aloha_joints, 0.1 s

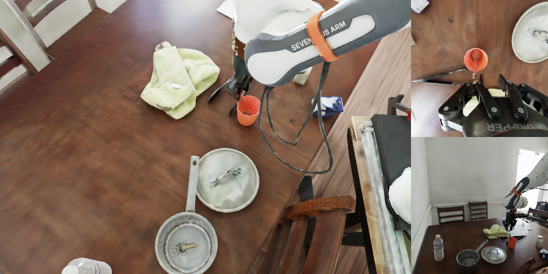R joints -7 12 -20 -130 10 143 0, 478 -250 175, 1 0 -100, 56 83 1, 40. Camera 539 233 825, 4 -46 -89, -100 -8 0
[-0.130, 0.213, -0.351, -2.273, 0.170, 2.498, -0.003, 0.45]

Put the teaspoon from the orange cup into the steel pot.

[-0.159, 0.286, -0.365, -2.190, 0.186, 2.466, 0.001, 0.45]
